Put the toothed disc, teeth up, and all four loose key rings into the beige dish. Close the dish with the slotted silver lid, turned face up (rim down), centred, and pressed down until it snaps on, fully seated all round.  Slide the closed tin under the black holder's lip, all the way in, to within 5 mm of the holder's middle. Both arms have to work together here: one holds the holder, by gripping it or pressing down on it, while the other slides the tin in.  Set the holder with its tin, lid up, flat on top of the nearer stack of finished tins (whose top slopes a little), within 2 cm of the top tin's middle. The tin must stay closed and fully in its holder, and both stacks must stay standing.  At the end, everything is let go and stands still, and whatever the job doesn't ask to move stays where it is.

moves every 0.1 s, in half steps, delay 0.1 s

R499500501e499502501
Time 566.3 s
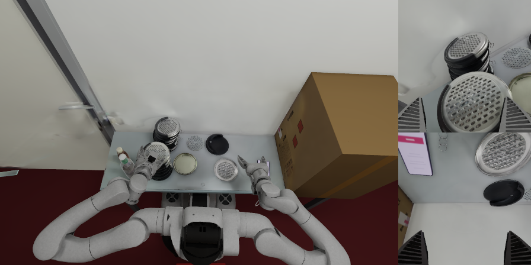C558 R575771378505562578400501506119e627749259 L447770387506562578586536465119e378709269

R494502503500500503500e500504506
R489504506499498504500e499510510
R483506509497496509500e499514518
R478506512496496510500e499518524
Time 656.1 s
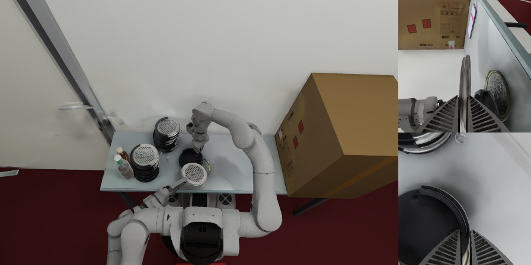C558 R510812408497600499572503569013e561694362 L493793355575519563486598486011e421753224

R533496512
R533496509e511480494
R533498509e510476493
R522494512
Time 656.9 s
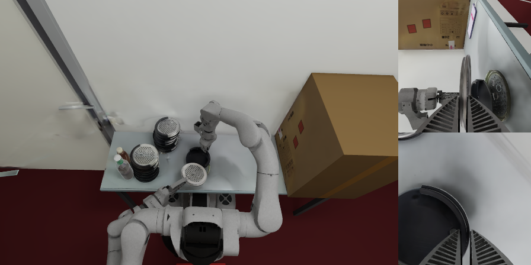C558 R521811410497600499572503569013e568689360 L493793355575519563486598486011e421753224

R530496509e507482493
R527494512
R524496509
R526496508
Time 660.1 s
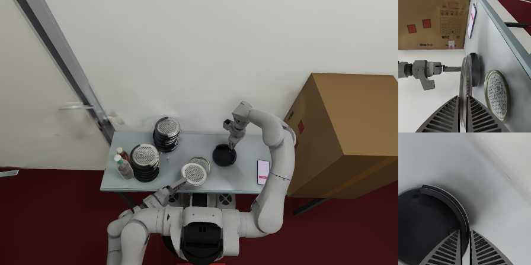C558 R562815416497600499572503569012e590686354 L493793355575519563486598486010e421753224

R503516503
R503514503
R503508503501502499518
R503502503501500499518
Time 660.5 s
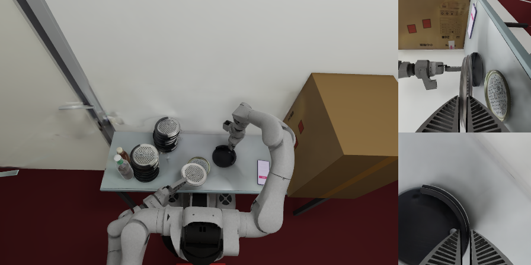C558 R562818416497600499572503569013e590688355 L493793355575519563486598486010e421753224

R503500503500500500516
hold
R504502501
hold
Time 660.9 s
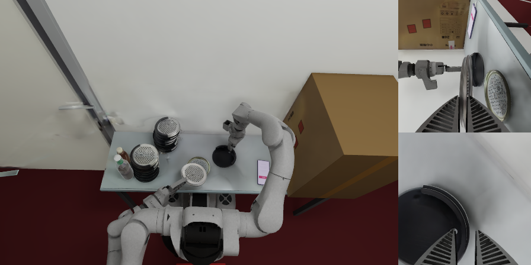C558 R562818416497600499572503569029e590688355 L493793355575519563486598486010e421753224

hold
R501488501
R501476501
R501466501
R500470500
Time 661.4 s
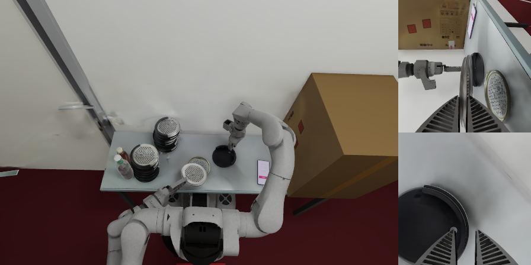C558 R562816416497600499572503569029e590687355 L493793355575519563486598486010e421753224

R500482500
R499492499
R499496499
R499496499
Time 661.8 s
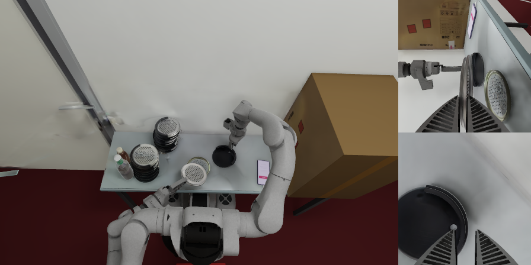C558 R562813416497600499572502569029e590685354 L493793355575519563486598486010e421753224

R500496500
R500496500
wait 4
R476498499e487496505
R419500490501494501500e461488510
R356502472504488501500e431482515
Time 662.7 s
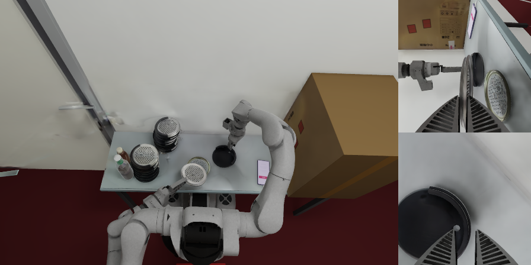C558 R559813415497600499572503569029e587684354 L493793355575519563486598486010e421753224

R324508447503486500500e410478514
R334514426500488497500e403480510
R368518422498490496500e412486505
R419516443498492496500e442492500
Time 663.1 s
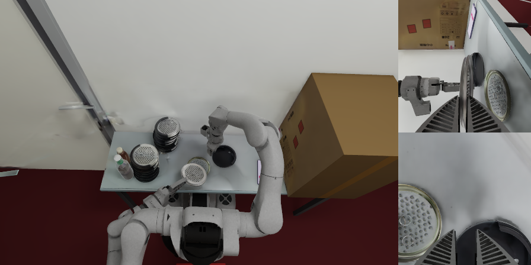C558 R526814404496600499567503574029e572681357 L493793355575519563486598486010e421753224

R468508475e473496499
R493504496
hold
hold
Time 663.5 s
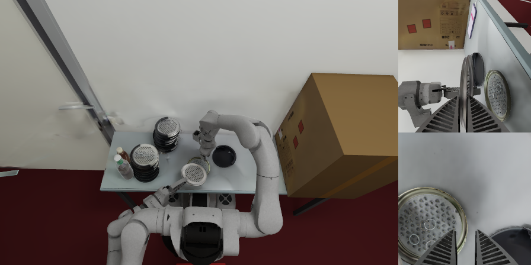C558 R519815399498600499565502576029e566680357 L493793355575519563486598486010e421753224

hold
R497512503501500501495
R499524501500500500495
R501532501
R503532503
R502530504
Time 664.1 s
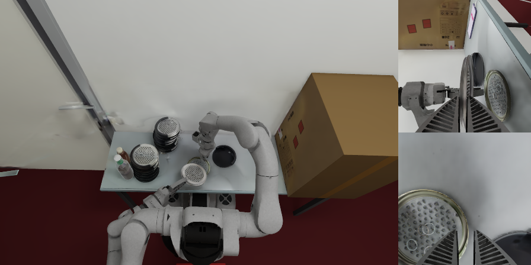C558 R518819399497600499565503576024e565682358 L493793355575519563486598486010e421753224

R503520503
R504512501500500500490
R506510503501500499490
R504508501501500499481
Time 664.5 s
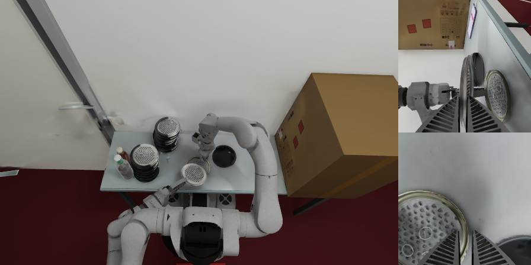C558 R518822399497600499565502576016e565685359 L493793355575519563486598486010e421753224

R503506500500500500487
R501504499
R501504499
R501504499
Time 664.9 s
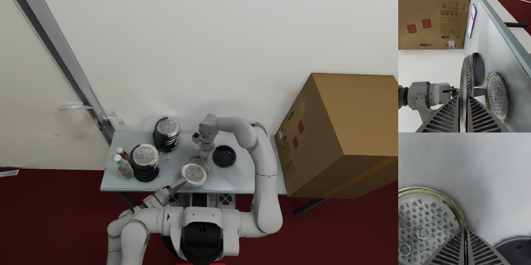C558 R519822400498600500565502576002e565684359 L493793355575519563486598486010e421753224

R501492499
R501480499
R503470500
R501466499
R499466499
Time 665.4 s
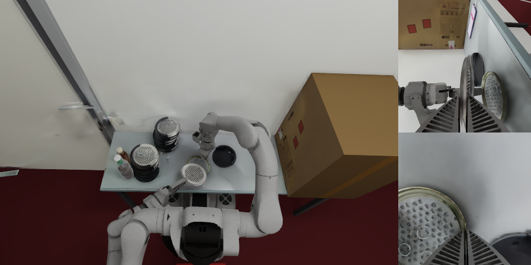C558 R519819400498600499565502576002e565683358 L493793355575519563486598486010e421753224

R499466499
R499476499
R499488499
R500496497
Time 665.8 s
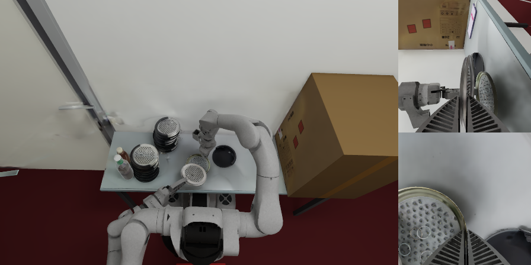C558 R519814400498600500565502576002e566680357 L493793355575519563486598486010e421753224

R498498496
R497498497
hold
hold
hold
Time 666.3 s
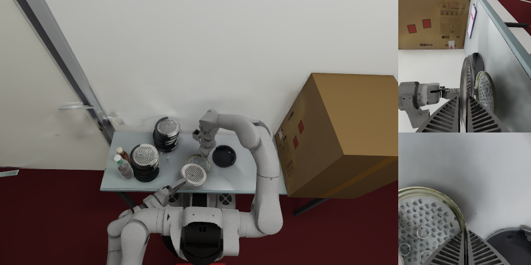C558 R519814399498600499565502576002e567679356 L493793355575519563486598486010e421753224

R517498511e511498500
R563496532501502501498e538498497
R622498552e571496492
R646498550e584498486
R638500531e582500484
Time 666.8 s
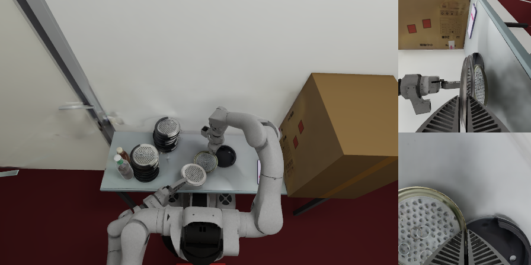C558 R535813406498600500565502576002e574679356 L493793355575519563486598486010e421753224

R594502514499500501498e558502486
R540502505e524504495
R509502503
R504502504
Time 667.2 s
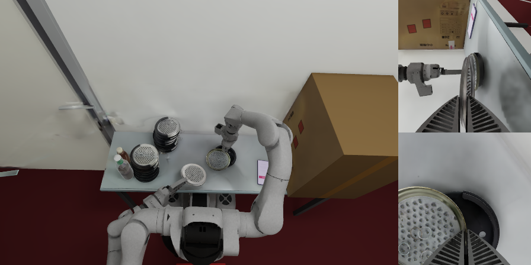C558 R550813408497600499565503576002e584679353 L493793355575519563486598486010e421753224

R506502503
R506502503
hold
hold
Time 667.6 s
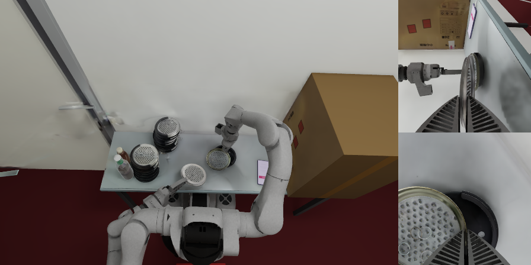C558 R551814409497600499565503576002e584679353 L493793355575519563486598486010e421753224

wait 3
R499512499
R499524499
R497532497
R496534496
R496528499
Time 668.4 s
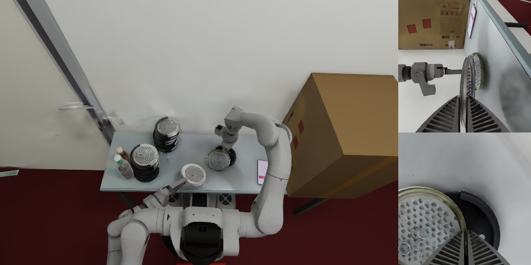C558 R551818409497600499565502576002e584681354 L493793355575519563486598486010e421753224

R496518499
R497512500
R499506499500502500519
R499502499500502500519
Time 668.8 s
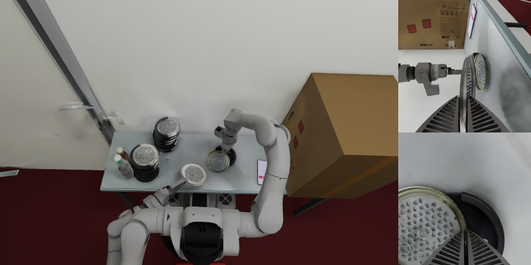C558 R550821409497600499565502576003e584683355 L493793355575519563486598486010e421753224

R499502499500500500515
hold
hold
hold
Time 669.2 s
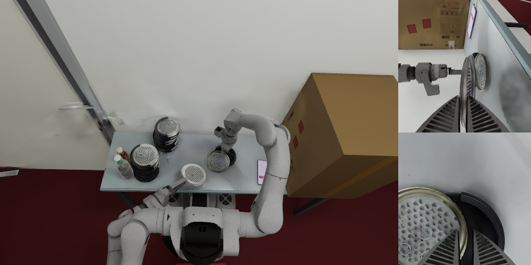C558 R550821409497600499565502576019e584683355 L493793355575519563486598486010e421753224

hold
R499488499
R499476499
R500466500
R499464501500500500480
R499464501500500500480
R499464501500500500495
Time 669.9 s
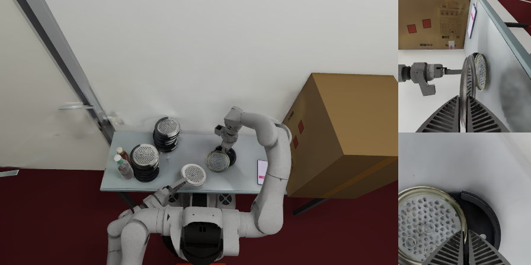C558 R551816409497600499566502575002e584680354 L493793355575519563486598486010e421753224

R499464501
R499464501
R499464501
R499470501
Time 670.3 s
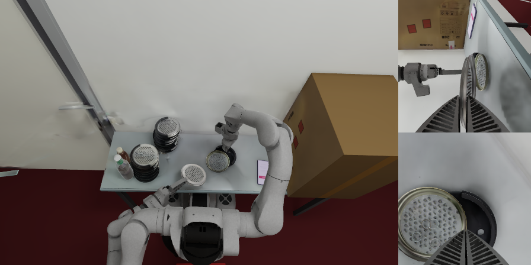C558 R550810409498600499566502575000e584677352 L493793355575519563486598486010e421753224

R499482501
R499490501
R497494500
R497494500
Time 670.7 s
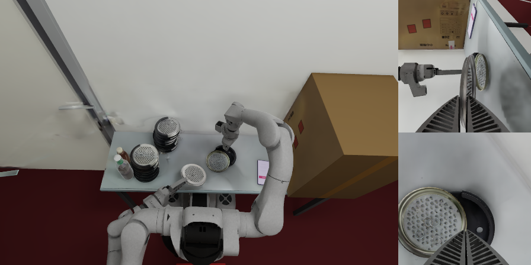C558 R550807409498600499566502575000e583676352 L493793355575519563486598486010e421753224

R499494501
R500496500
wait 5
L506508508e506512505
L519526532501496499491e515542519
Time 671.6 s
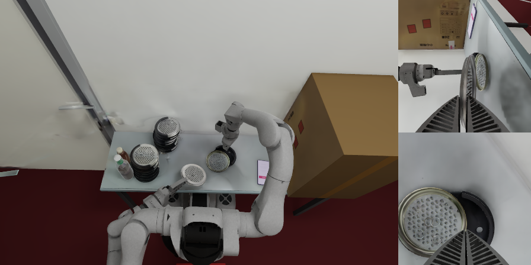C558 R550807409498600499565502576000e584675351 L493793356575519563486598486010e421754225

L543546562500494497491e531576537
L566552590500492497491e543600560
L594546605e553610581
L613530607503500497491e556606592
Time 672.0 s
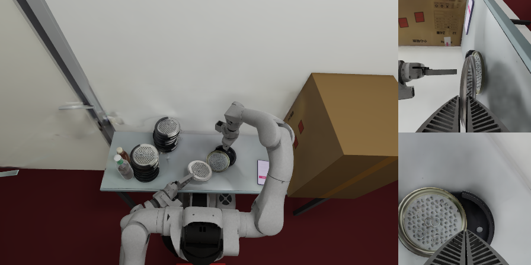C558 R550807409498600499565502576000e584675351 L505803367574519564488598485010e427768233

L620512597504504498491e555592596
L605498578506504500491e548568584
L568494550e533540553
L526496525e513516524
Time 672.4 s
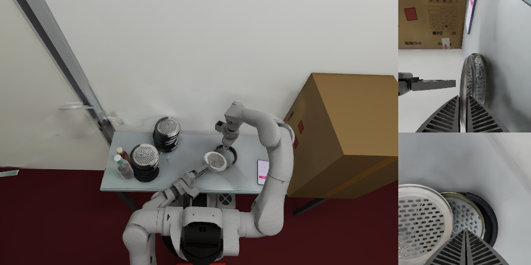C558 R550807409498600499565502576000e584675351 L527806383576517563488598487010e437783248

L505500510
hold
hold
hold
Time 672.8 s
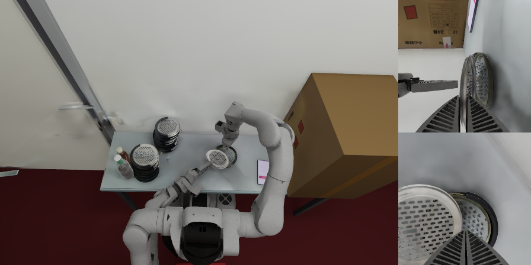C558 R550807409498600499565502576000e584675351 L529805385576517563488599488010e438785250

L494494495
L487486488
L488486489
R496500493500504500500 L483496486
R491500486500506500500 L478496482
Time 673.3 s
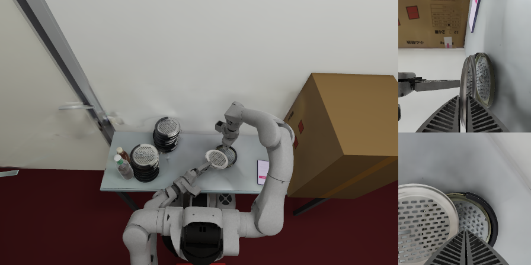C558 R550807408497600499566502575000e584675351 L527803383575517563488599487010e437784249

R490502485500508500500 L477494478
R490502485500508500500 L477492478
R490502485500508500500 L475494477
R491502483500508500500 L477494475
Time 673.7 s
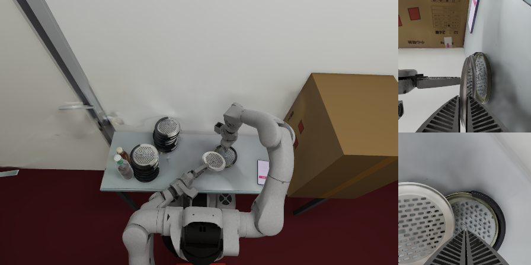C558 R548807405497600499570503572000e583674351 L523803380575517563488598487010e435781245

R493500487 L482494481
R493502490501504499500 L482496481
R488506492 L478496479
R486508492500504500500 L477496478
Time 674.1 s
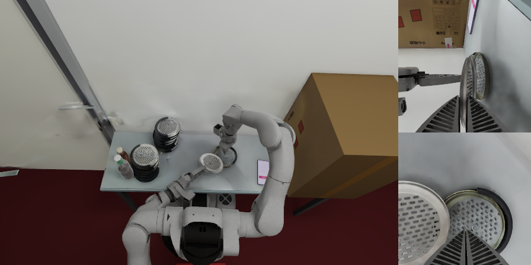C558 R547808402498600499572502569000e583673350 L519802377575517564488598487010e433778242

R484506493500506500500 L478496477
R487508493 L478496477
R487508493501504501500 L477496475
R484508491 L477496475
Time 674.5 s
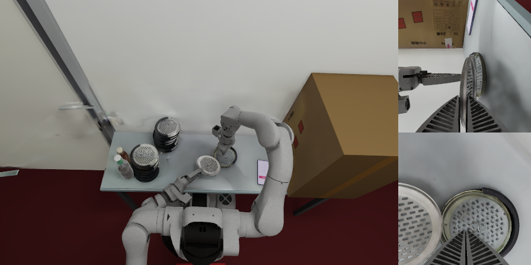C558 R544809400498600499574502567000e582673351 L514802373575517564488598487010e430775238

R487506493500504500500 L481496479
R490508496 L482496481
R491510497 L482496481
R491512495 L482498481
